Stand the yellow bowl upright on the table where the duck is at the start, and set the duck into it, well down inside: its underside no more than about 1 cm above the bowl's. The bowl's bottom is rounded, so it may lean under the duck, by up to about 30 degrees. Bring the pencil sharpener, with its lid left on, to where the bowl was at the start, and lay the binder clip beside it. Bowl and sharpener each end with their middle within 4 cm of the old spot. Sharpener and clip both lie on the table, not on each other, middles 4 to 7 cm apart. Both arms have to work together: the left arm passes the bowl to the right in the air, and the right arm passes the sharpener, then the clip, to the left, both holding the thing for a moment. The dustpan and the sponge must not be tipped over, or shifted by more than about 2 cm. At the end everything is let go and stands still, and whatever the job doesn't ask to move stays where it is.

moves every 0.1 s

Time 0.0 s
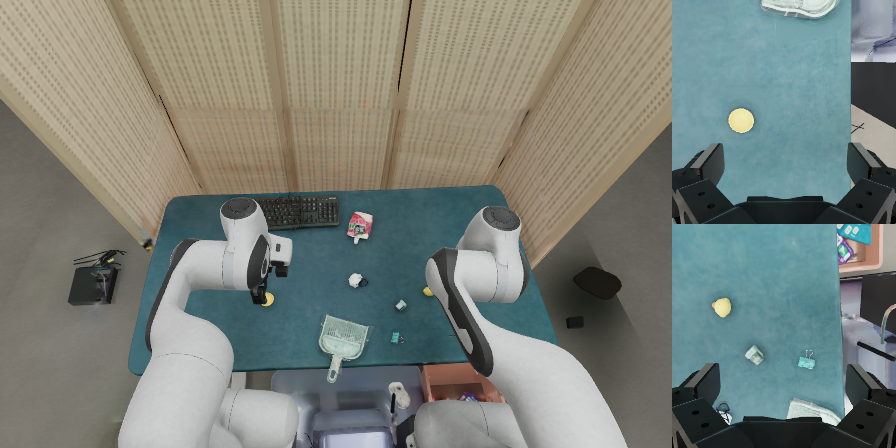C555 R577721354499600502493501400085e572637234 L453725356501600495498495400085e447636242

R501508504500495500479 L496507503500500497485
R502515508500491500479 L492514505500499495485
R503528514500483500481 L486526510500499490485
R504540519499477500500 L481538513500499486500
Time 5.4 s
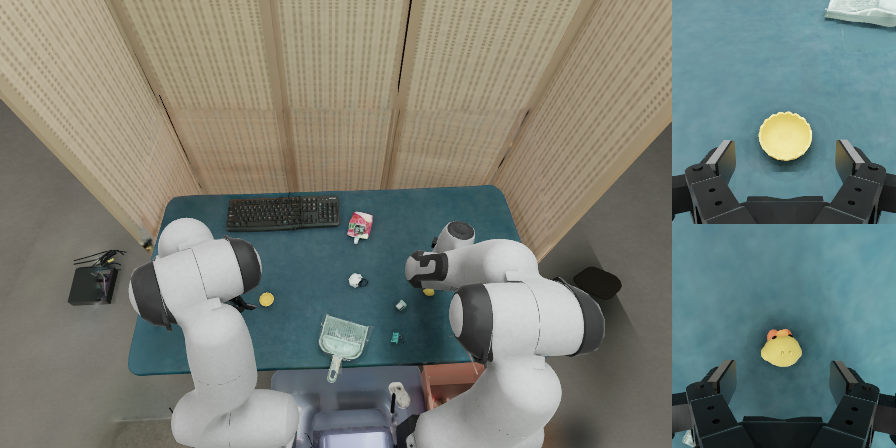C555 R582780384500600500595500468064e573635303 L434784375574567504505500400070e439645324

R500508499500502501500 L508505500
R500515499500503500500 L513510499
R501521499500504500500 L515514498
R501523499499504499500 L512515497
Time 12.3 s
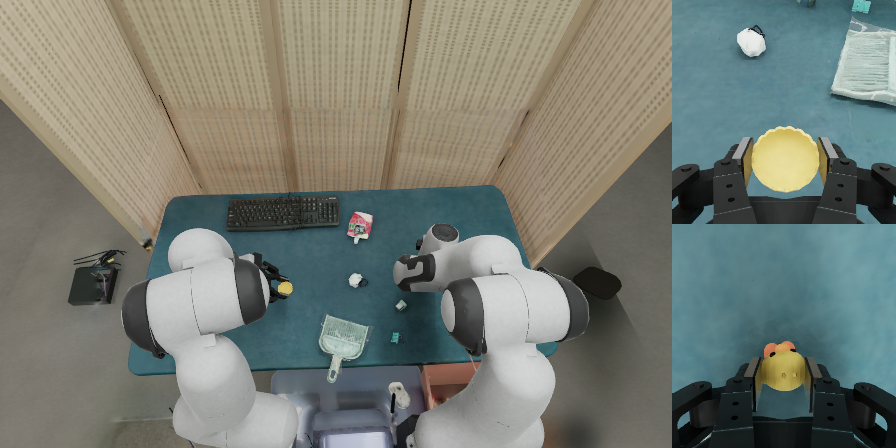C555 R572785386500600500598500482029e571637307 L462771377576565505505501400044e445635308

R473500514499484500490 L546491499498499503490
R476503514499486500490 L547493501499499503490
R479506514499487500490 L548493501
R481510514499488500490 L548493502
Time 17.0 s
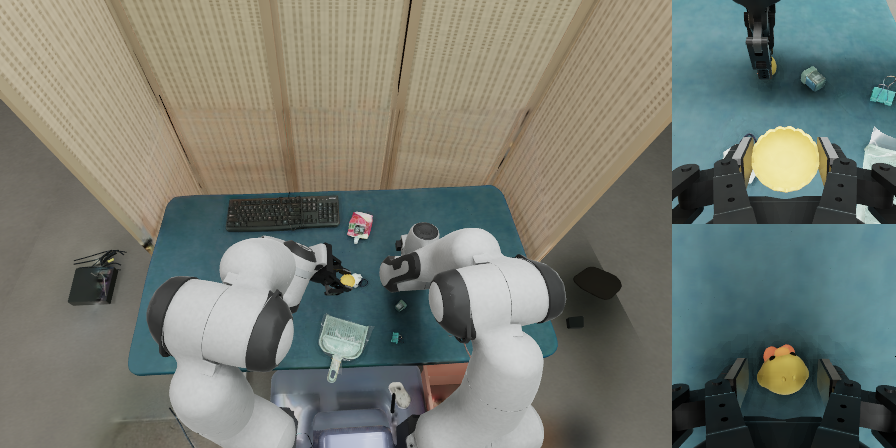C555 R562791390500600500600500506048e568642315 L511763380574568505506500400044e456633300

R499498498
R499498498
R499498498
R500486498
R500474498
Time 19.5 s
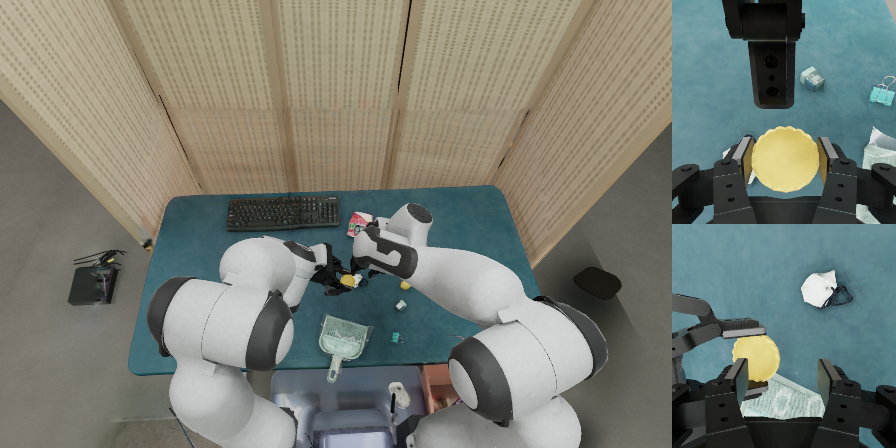C555 R521753381464593499593536503048e568630286 L511763379574567505506500400044e456633300

R490495496500497502500
R493495497500497502500
R495495497500497501500
R497495498500497501500
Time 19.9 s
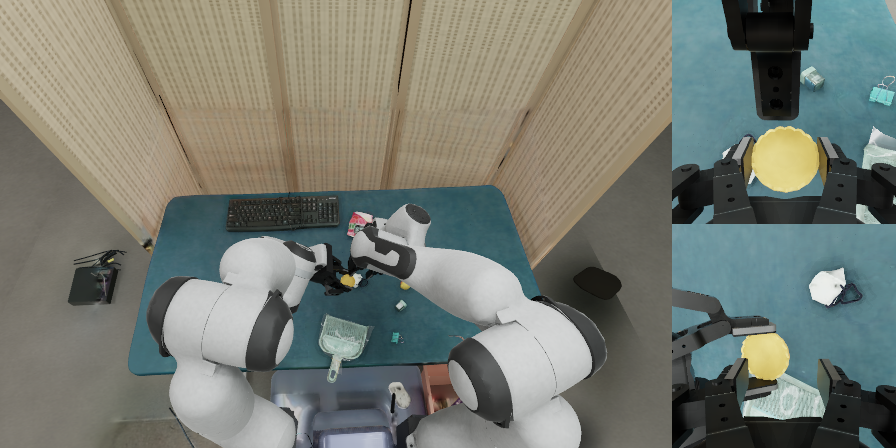C555 R519753380463593498593537503048e567630286 L511763379574567505506500400044e456633300

R498495499500497501500
R499495499
R499495499
R499496499
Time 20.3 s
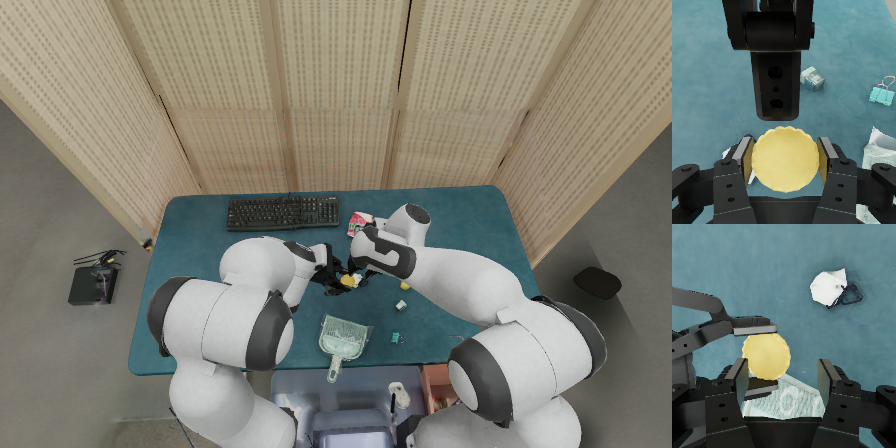C555 R519753380463593498593537504048e567630286 L511763379574567505506500400044e456633300

R499496498
R500497498
R501498499
R502498499
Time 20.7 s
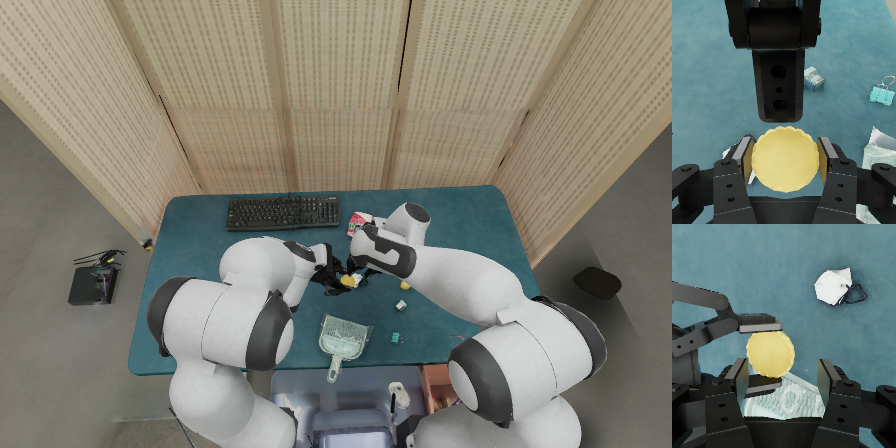C555 R518752380463593497593537506048e567630286 L511763379574567505506500400044e456633300

R502499499
hold
hold
hold
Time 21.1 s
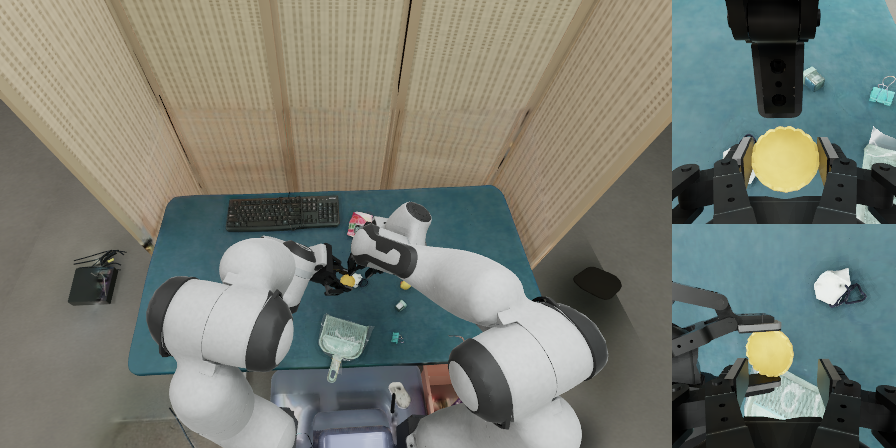C555 R518752380463593497593538505048e568630286 L511763379574567505506500400044e456632300

hold
hold
R499505499500500500476
R498510499500500500476
R496516499501500500478
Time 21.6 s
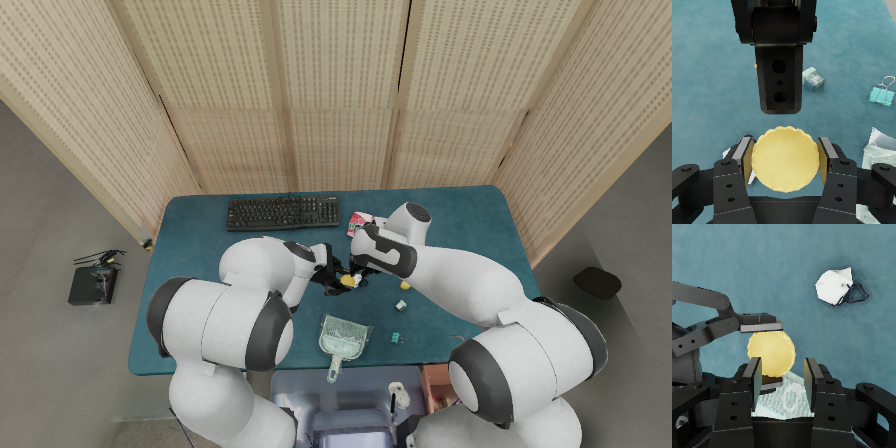C555 R518752380462592497592538505027e567630286 L511763379574567505506500400044e456632300

R496522500501500499494
R497522502
R497524504
R497523505
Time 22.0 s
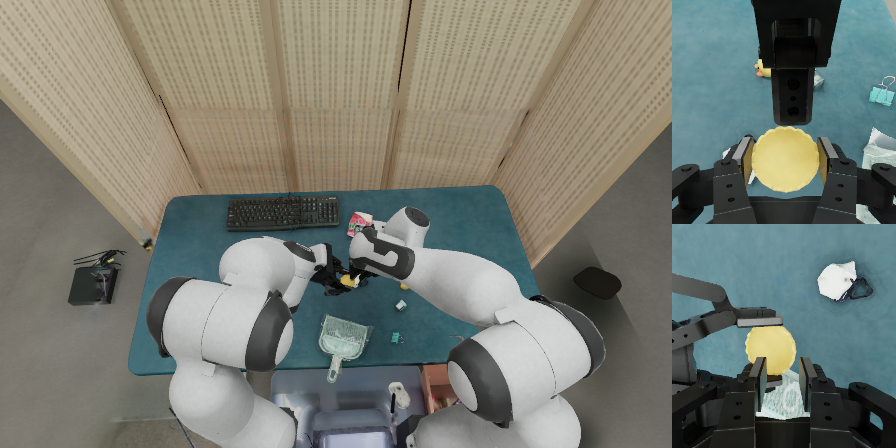C555 R517755378462592497592538506024e567631287 L511763379574567505506500400044e456632300

R497522506
R497521506
R496521506
R496520506
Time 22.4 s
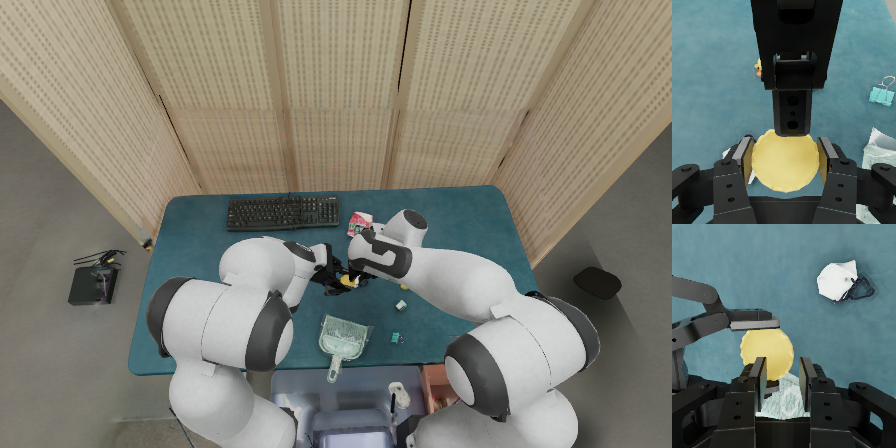C555 R517757378462592497592538506024e566631289 L510763379574567505506500400044e456632300

R496519506
R497518506
R497517506
R497516506
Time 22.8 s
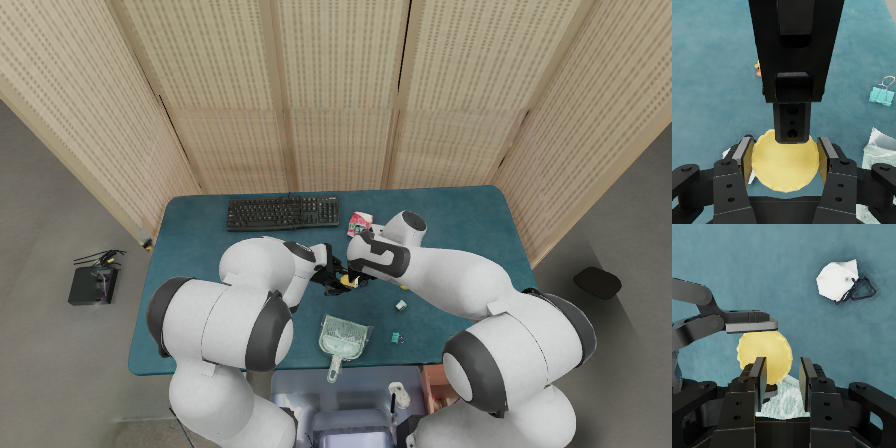C555 R516759378462592497592538506024e566631290 L510763379574567505506500400044e456632300

R497515506
R497514506
R497513506
R498513506
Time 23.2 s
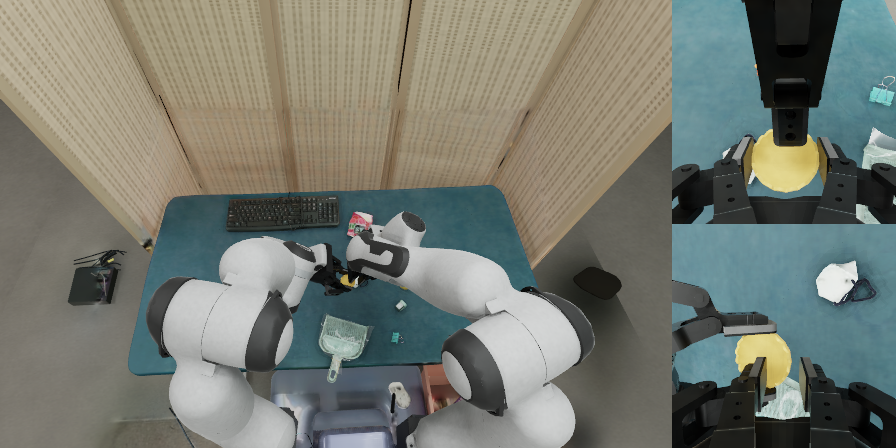C555 R516760379462593497592538506024e566632291 L510763379574567505506500400044e456632300

R498512505
R498509504
R499504503
R500499504
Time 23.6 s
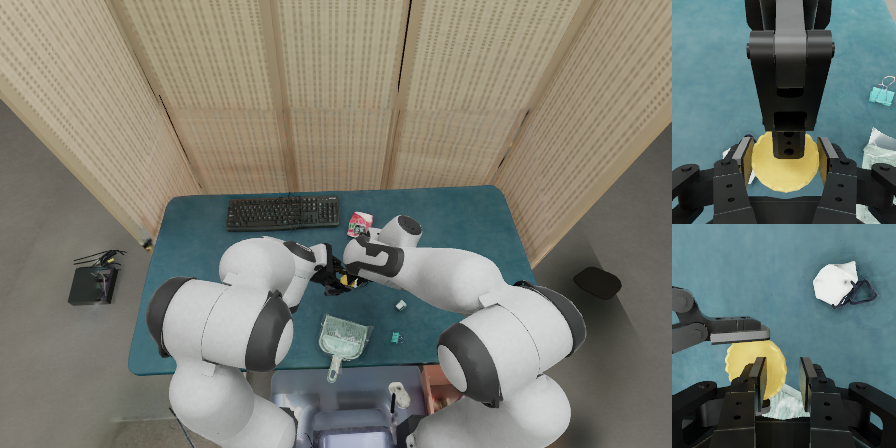C555 R516764379463593498593537506024e565632293 L510763379574567505506500400044e456632300

R500496504
R500495503
R500496501
R499498499
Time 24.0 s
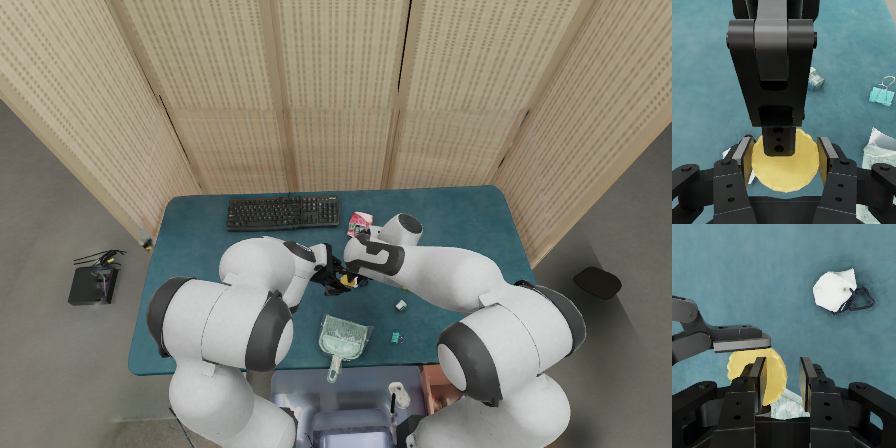C555 R516763380463593499593537506024e565632294 L510763379574567505506500400044e456632300

R499499497
R500499497
R500499497
R500499497
R501499498
R501499498
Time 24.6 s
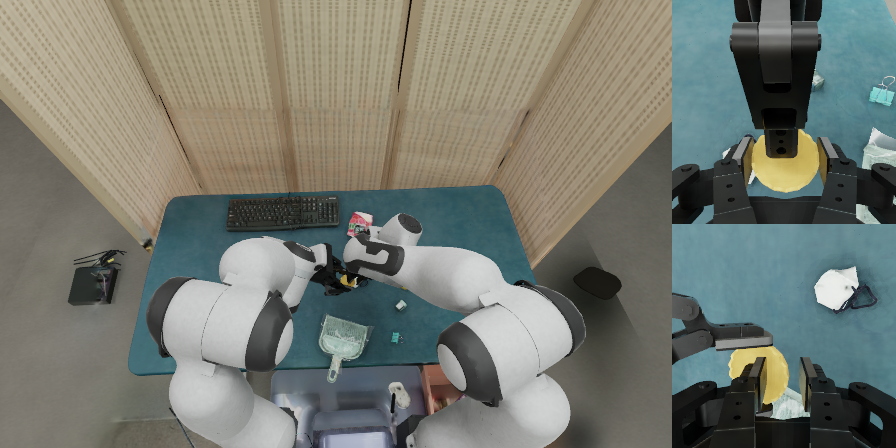C555 R515763380463593498593537506024e565632294 L510763379574567505506500400044e456632300

hold
hold
hold
R500499500500500500476
R500499500500500500476
